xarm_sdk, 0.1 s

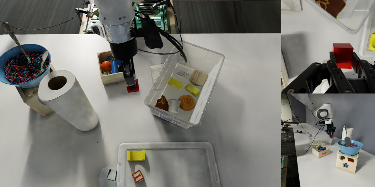R 603 71 165, 27 11 -96, 95 12 28, 33. Camera 918 110 670, -48 -2 -88, -1 100 -1
arm.set_servo_cartesian([603.4, 70.8, 165.3, 163.5, -4.3, 98.4])
arm.set_gripper_position(322)

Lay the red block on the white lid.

arm.set_servo_cartesian([644.7, 89.2, 164.3, 164.1, -4.6, 97.5])
arm.set_gripper_position(0)
